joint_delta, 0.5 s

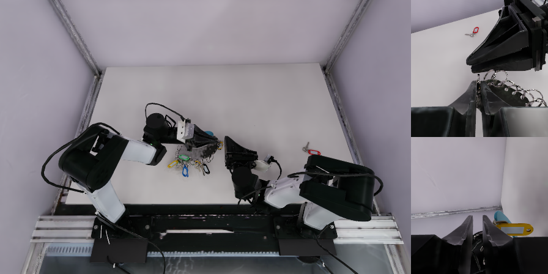R joints 66 92 18 63 66 103, 258 -62 156, 100 0 -7, -7 6 -100, 7. L joints -29 103 35 71 66 10, 263 -6 166, -7 -100 4, -97 6 -23, 2. Camera -115 -1 853, 49 3 -87, 0 -100 -3

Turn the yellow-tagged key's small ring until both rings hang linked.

R520482490483492511510 L502501503496477505498
